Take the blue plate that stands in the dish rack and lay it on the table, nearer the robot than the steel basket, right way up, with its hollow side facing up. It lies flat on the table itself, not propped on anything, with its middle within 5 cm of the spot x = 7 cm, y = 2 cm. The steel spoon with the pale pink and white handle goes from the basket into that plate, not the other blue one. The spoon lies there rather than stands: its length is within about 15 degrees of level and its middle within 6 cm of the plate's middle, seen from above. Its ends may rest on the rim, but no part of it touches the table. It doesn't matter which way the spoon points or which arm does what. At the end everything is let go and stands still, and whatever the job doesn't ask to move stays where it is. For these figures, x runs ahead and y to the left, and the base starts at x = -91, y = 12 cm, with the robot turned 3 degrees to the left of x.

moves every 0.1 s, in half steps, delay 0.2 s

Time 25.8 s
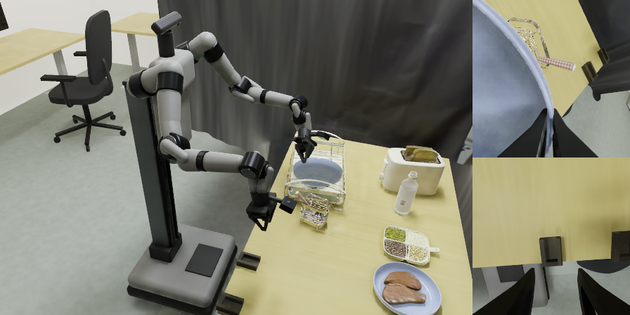C535 R524718463519598492457501410039e450665500 L571722557493555417434435462005e505675641

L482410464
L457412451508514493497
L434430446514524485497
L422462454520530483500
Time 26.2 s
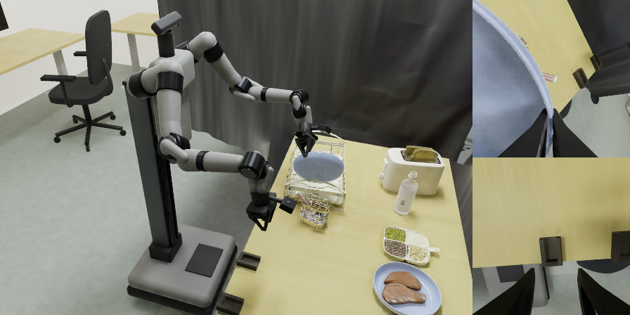C535 R524718463519598492457501410039e450665500 L570712553494555417434436462004e506674640

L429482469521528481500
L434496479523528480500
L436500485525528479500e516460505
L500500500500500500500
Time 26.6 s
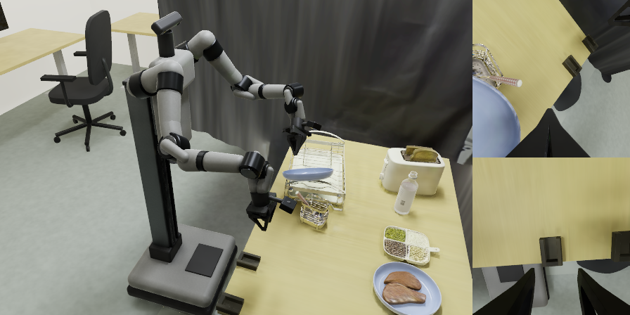C535 R524718463519598492457501410039e450665500 L555701540487564424417451473000e508671637

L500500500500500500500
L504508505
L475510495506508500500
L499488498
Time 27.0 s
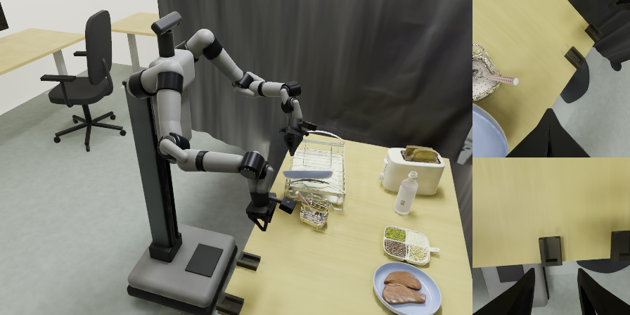C535 R524718462519598492457501410039e449665500 L551703539486569429413457475000e509668638

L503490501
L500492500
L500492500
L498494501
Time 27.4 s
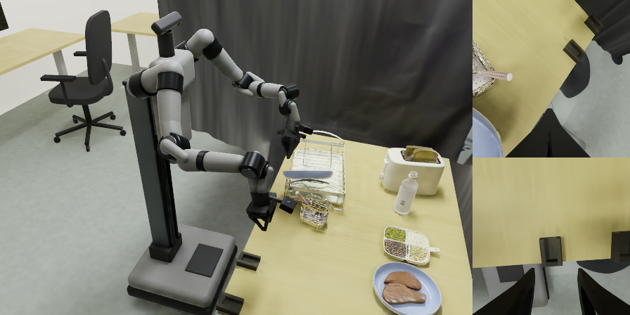C535 R524718463519598492457501410039e450665500 L550704539485570430413458476000e509668638

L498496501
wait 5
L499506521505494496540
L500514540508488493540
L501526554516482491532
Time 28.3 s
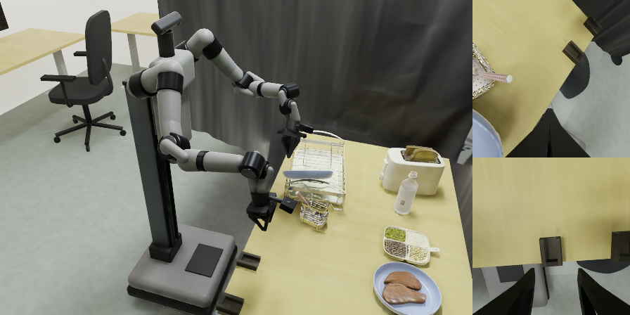C535 R524718463519598492457501410039e450665500 L550702539486569429412458476004e508669638

L503542566522478491512
L500540565522476489500e471538526
L497532556519478487500e473534521
L500528544516484493500
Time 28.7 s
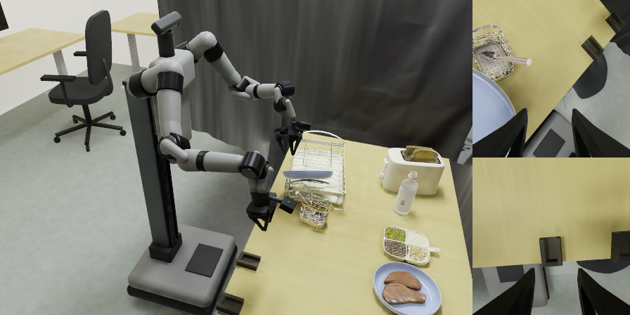C535 R524718463519598492457501410039e450665500 L551705547500575434413468463040e505675641

L499526536513488496500
L500522532511488494500
L497522530511490494500
L494518521508494498500e487510506
